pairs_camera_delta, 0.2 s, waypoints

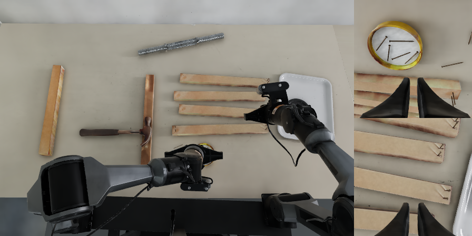R 281 -22 798, -1 -10 99, 99 -13 0, 9. L 56 106 780, 13 -3 99, -99 2 13, 9. Camera 851, 0 -34 -94

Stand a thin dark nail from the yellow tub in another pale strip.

R: position x=+13 y=-4 z=+1 rotation rx=-3.0 ry=+0.4 rz=+4.0 grip=-1 | L: position x=+19 y=+4 z=+9 rotation rx=+3.1 ry=-2.0 rz=+8.7 grip=-1
